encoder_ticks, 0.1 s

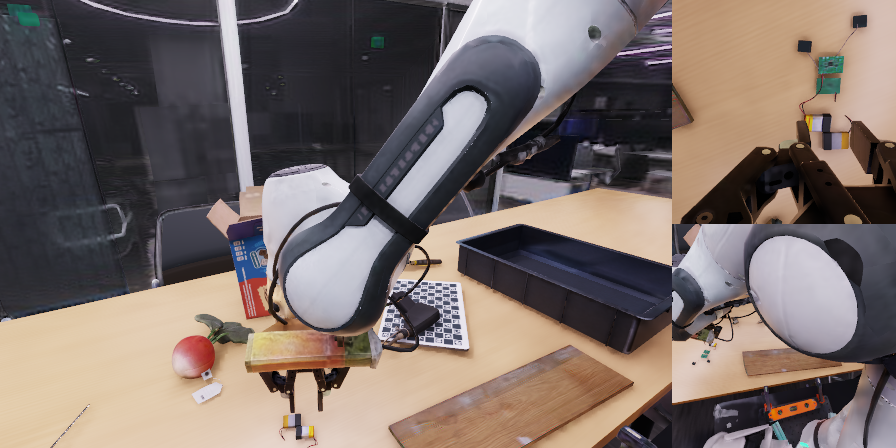R joints 37 21 -1 -124 0 146 61, 457 343 100, 0 2 -100, 43 90 2, 37. Camera 106 480 506, 83 -46 -32, -49 -87 -2
2473,2286,2039,639,2053,3714,2739,37

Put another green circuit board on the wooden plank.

2489,2309,2033,669,2039,3692,2771,37
